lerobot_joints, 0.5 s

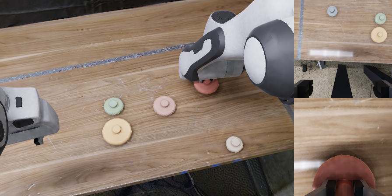R joints -1 35 -3 -119 4 155 42, 581 -290 37, 1 0 -100, -7 -100 0, 20. L joints 1 -38 1 -158 -1 120 45, 331 257 312, 0 -2 -100, 3 -100 2, 78. Camera 18 57 888, 53 -13 -84, -24 -97 0
{"right_j1.pos": -1.2, "right_j2.pos": 35.1, "right_j3.pos": -2.5, "right_j4.pos": -118.9, "right_j5.pos": 3.9, "right_j6.pos": 154.7, "right_j7.pos": 42.2, "right_grip.pos": 26, "left_j1.pos": 0.8, "left_j2.pos": -38.4, "left_j3.pos": 1.0, "left_j4.pos": -158.3, "left_j5.pos": -0.5, "left_j6.pos": 120.0, "left_j7.pos": 45.2, "left_grip.pos": 100}

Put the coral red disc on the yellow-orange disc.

{"right_j1.pos": 9.5, "right_j2.pos": 22.4, "right_j3.pos": 0.4, "right_j4.pos": -129.1, "right_j5.pos": -0.7, "right_j6.pos": 151.2, "right_j7.pos": 44.7, "right_grip.pos": 0, "left_j1.pos": 0.8, "left_j2.pos": -38.4, "left_j3.pos": 1.0, "left_j4.pos": -158.3, "left_j5.pos": -0.5, "left_j6.pos": 120.0, "left_j7.pos": 45.2, "left_grip.pos": 100}
